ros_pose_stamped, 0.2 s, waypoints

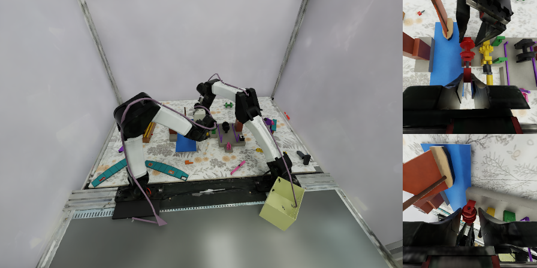R 402 26 59, 1 39 -92, -2 -92 -39, 44. L 297 32 66, 85 -1 -53, -1 -100 0, 20. Camera -381 67 707, 73 -6 -69, -8 -100 0
right_pose: {position: {x: 0.4021, y: 0.0258, z: 0.0591}, orientation: {x: -0.980, y: 0.011, z: -0.002, w: 0.201}}
right_gripper: {position: 0.0437}
left_pose: {position: {x: 0.2967, y: 0.0322, z: 0.0659}, orientation: {x: 0.873, y: -0.006, z: 0.487, w: 0.004}}
left_gripper: {position: 0.0198}

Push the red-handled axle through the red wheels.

right_gripper: {position: 0.0435}
left_pose: {position: {x: 0.3012, y: 0.0320, z: 0.0660}, orientation: {x: 0.874, y: -0.006, z: 0.486, w: 0.007}}
left_gripper: {position: 0.0000}
